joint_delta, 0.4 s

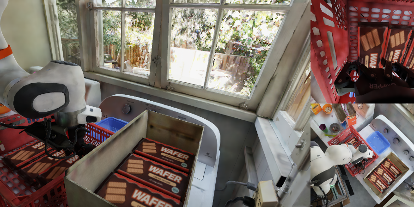R joints 6 6 3 -157 -4 165 -4, 386 65 55, -1 0 -100, -27 96 0, 76. Camera 240 -392 482, 70 60 -38, 68 -73 11

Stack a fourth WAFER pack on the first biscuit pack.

R506297504498545300534461
